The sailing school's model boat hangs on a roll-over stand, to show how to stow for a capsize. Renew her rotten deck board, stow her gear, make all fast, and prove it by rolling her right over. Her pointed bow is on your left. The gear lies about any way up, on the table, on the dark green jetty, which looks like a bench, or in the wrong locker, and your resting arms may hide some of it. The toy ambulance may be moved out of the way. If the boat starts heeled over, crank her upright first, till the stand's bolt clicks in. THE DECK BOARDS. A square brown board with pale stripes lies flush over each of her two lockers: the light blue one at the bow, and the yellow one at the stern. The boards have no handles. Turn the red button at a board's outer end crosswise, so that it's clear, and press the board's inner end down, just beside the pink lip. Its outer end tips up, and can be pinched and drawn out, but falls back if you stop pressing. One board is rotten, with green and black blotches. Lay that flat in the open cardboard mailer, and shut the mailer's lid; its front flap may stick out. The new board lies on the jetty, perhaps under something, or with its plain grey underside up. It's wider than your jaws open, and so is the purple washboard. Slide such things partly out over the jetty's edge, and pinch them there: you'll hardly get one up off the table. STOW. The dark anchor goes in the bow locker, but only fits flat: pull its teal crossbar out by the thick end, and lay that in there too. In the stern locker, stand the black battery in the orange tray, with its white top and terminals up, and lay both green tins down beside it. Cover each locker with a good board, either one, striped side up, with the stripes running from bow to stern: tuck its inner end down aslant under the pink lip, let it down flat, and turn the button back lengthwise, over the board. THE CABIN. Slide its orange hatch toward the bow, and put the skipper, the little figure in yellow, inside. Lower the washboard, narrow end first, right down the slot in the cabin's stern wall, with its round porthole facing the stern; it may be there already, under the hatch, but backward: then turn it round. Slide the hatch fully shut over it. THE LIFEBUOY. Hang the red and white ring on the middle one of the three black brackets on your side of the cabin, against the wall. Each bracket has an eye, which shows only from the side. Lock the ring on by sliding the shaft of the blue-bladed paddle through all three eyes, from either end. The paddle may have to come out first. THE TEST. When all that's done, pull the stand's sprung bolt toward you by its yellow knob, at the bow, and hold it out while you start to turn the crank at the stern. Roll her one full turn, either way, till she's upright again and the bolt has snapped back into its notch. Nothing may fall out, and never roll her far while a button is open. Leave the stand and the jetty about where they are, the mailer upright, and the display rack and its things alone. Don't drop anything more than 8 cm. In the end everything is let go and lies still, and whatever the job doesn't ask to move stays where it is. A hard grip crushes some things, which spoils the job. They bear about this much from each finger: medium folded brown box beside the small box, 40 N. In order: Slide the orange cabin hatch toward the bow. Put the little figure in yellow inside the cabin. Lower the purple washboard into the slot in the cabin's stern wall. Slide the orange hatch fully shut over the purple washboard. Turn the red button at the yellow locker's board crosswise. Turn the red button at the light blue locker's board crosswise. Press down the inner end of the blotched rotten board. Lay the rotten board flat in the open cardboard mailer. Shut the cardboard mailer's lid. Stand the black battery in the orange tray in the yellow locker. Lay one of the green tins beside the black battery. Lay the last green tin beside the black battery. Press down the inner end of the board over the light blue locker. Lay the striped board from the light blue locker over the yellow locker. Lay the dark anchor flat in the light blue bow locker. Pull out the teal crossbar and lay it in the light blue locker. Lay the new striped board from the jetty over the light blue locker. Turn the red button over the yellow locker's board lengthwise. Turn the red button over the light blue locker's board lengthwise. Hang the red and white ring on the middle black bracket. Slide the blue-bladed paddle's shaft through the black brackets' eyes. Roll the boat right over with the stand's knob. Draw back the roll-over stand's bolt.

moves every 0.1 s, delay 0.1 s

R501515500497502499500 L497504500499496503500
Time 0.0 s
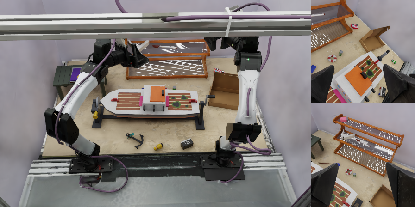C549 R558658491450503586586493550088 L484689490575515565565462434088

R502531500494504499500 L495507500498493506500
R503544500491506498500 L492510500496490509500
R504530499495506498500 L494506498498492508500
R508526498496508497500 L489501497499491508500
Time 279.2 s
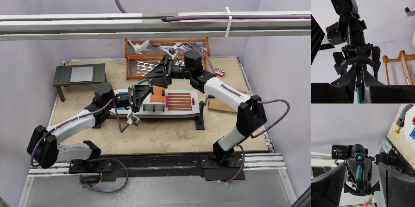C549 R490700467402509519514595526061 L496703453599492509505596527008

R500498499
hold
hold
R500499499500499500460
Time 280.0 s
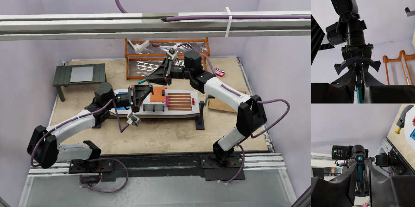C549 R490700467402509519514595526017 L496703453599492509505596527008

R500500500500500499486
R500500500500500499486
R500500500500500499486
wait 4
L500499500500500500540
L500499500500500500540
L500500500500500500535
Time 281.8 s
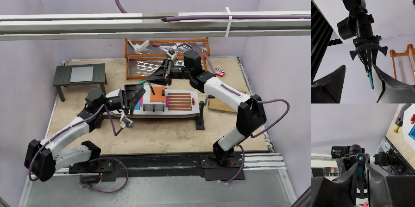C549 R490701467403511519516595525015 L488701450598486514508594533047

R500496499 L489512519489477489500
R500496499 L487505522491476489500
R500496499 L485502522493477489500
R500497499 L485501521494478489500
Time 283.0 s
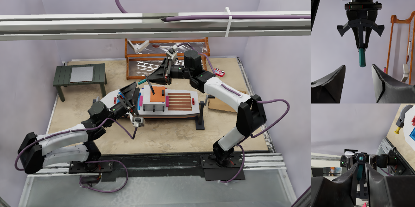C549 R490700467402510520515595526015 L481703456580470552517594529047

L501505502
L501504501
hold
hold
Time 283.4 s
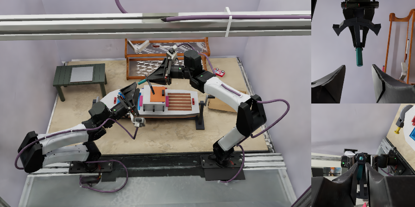C549 R490700467402510520515595526015 L481704457579471554516595528047

hold
hold
L504497503500500499500
L507495508500499498500
L509493512500499497500
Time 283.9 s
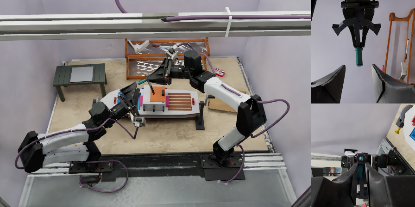C549 R490700467402510520515595526015 L482705457579471554516595528047

L508489512500498496500
L504482510501498494500
L499477506502498494500
L499477507502497494500
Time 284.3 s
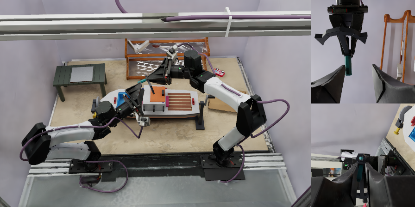C549 R490700468403510520515595526015 L486708460580474555514596525047

L499477509502497495500
L500477510502497495500
L500476510502497494500
L500479508502498495500
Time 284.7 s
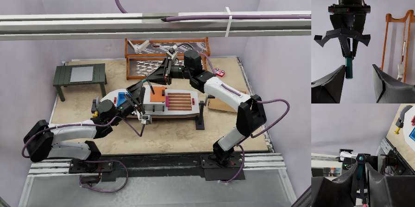C549 R490700467402510520515595526015 L488707462579473555515595525047

L498481506501498496500
L497482504501498496500
L497482504501498497500
L497483504501498497500
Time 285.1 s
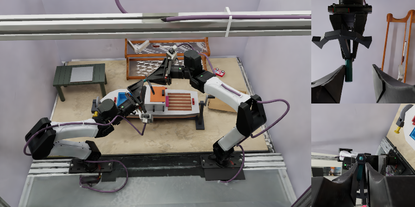C549 R490700467402510519515595526015 L488706463578472556516595525047

L496483505502498497500
L497486503
L498493503
hold
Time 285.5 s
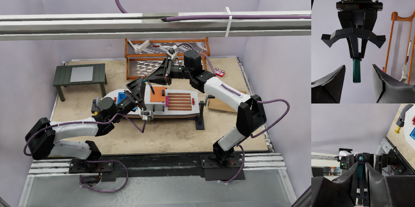C549 R490700467402510519515595526015 L488702463576469557519594527047

hold
L501502500
L501502500
L502502499
L501502499
L501501499
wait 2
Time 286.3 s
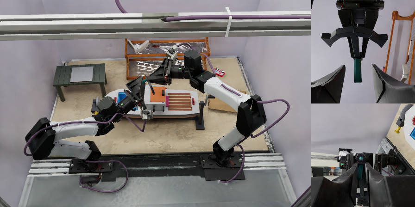C549 R490700467402510519515595526015 L487702464576469557518594527047

hold
L500500499500500500460
L500500499500500500460
L500500499500500500464
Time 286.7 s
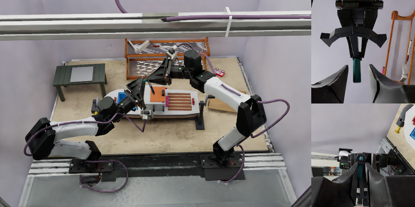C549 R490700467402510519515595526015 L487702464576469557518594527024

L500501500500500500488
L500501500500500500489
L500501500500500500489
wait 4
R501500501 L499501500
R503499501 L497502499
R504499501 L496502499
R504499500 L495503498
R505499501 L494504498
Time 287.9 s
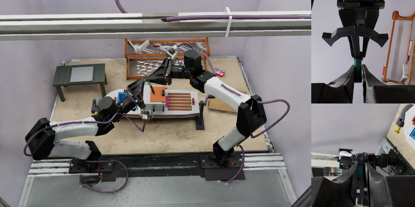C549 R490699467402510519515595526015 L487701464576468557519594527012

R506500502 L493505498
R507500504 L492506499
R509500505 L491507499
R512499507 L488508500
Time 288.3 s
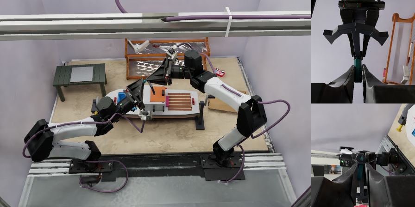C549 R490699466402509517514595527015 L487701462578468555519594528012

R515498509 L485509500
R514498510 L484509502498496500490
R516497512501504500490 L482509503498495499490
R513498508 L485509501498497500490
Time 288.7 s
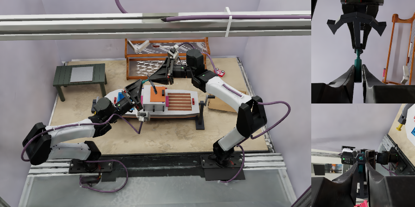C549 R492698466402509516513596526015 L486701462578468554519594528012

R509503505 L489511501
R510504506 L489512502498497501490
R511504505 L490512501
R509504503 L492512501
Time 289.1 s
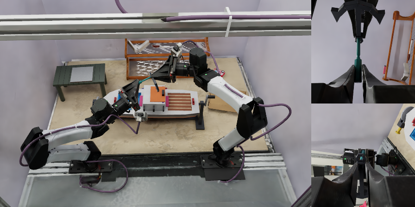C549 R495696468402507519513595528015 L482701461577468555520594528012

R507505501 L494513501
R504507500498499497490 L497513502498499502490
R503508500498499497490 L499513503497499502490
R503508500498499497490 L499513503497500502490
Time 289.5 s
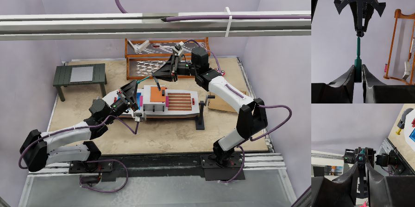C549 R496696469402507519512595528015 L480701461576467556520594529012

R503508501498499497490 L500513502
R502507501498499498490 L500511501
R501506501 L501506500
R500504500
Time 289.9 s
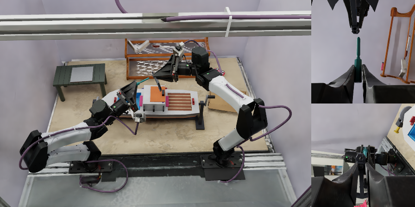C549 R497697469402509519514595527015 L480704462576470557518595526012

R499504501
R499503501
R499503501
R499503501
R499503502
R499503501
R499503501
R499503501
R499503501
R499502501
R499502501
R500502501
hold
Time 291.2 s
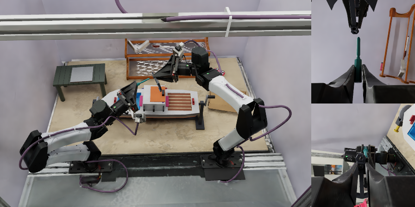C549 R497697469402509518514595527015 L480705462576470557518595526012

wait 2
R500501501 L498495500494496496490
L497492501488493492490
L494491501482490488490
L489487504478487486490
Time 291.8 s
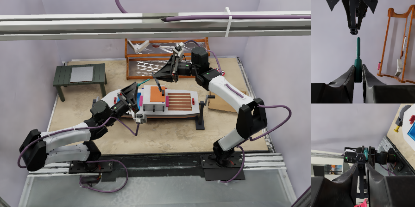C549 R497697469402509518514595527015 L481705461575471559520596521012

R491512505502502493490 L482488508476484485490
R482522510504503486490 L479493509475483485490
R473531514506504479490 L476499509474483485490
R469531515508504475490 L476503508474484486490
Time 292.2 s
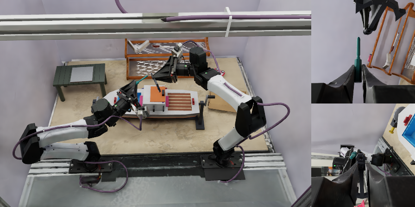C549 R495702471403515520520594527015 L479701461565474571532595505012

R470530515511505474490 L474504507474484486490
R472530516512505474490 L474505505474485486490
R483523511509504480490 L480504503481488490490
R483523512509504480490 L479507502481489491490
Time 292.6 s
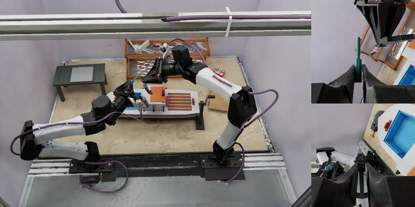C549 R484712476409535524541585532015 L473701462553484584545589489012

R482522513509505479490 L478510501480489491490
R483512510509503484490 L482507500484491493490
R479515510509503482490 L480506499483490491490
R481520511508504479490 L478509498481490490490
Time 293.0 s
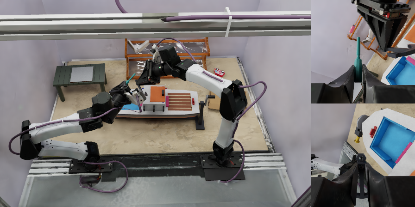C549 R477720480417549529556575536015 L468703463544494590554582480012

R485511510508503483490 L483507499484492493490
R483516509508503482490 L480508498483491492490
R485522508508503479490 L477512499481489491490
R481522512510504476490 L470514499478487490490
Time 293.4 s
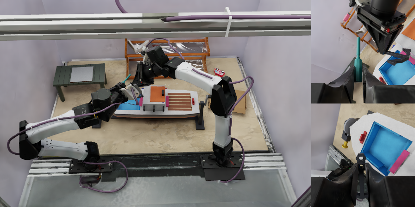C549 R471727483427560533569562538015 L464703462538503592563572471012

R478527512511503474490 L467514499477486488490
R484532509510504472490 L466518499476486489490
R490533509510505471490 L469522497475488490490
R496531508510505471490 L472523496474490490490
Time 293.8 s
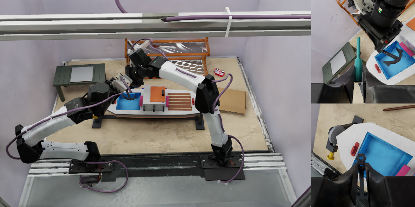C549 R461736488442571540581543541015 L454704462527517595577556469011

R499530507511505471490 L474523495474491489490
R505532504510505470490 L476522494473492489490
R509533502510505470490 L478521492473493488490
R514522498508504476490 L488516492480497492490
